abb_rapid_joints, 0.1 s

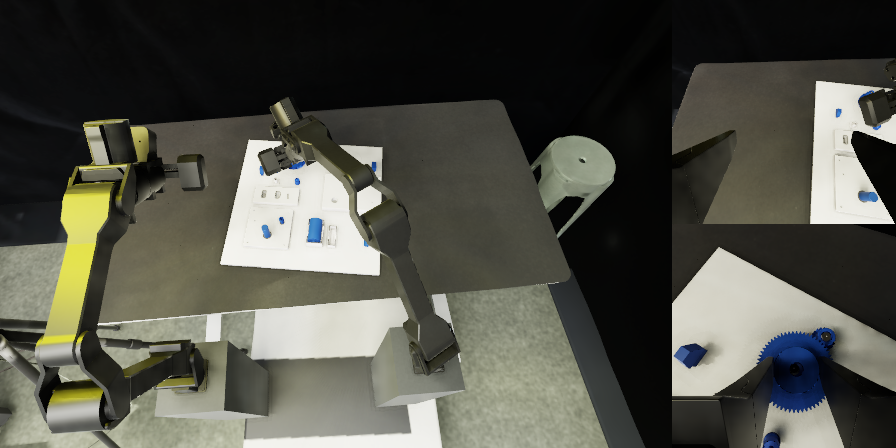R joints 28 137 116 -36 4 5, 529 19 49, 51 20 -84, 38 -93 1, 29. L joints -1 70 73 -44 0 1, 352 246 265, 75 -1 -66, -2 -100 -1, 86. Camera -115 -49 865, 47 -3 -88, -8 -100 0
T_ROB_R: MoveAbsJ [28.4,137.2,116.4,-36.3,3.9,4.7], vmax, fine, tool0;
T_ROB_R: g_MoveTo 29.0;
T_ROB_L: MoveAbsJ [-0.8,70.1,72.9,-44.2,0.2,0.6], vmax, fine, tool0;
T_ROB_L: g_MoveTo 86.0;

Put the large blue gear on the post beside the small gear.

T_ROB_R: MoveAbsJ [28.2,137.7,116.3,-35.8,3.6,4.3], vmax, fine, tool0;
T_ROB_R: g_MoveTo 18.4;
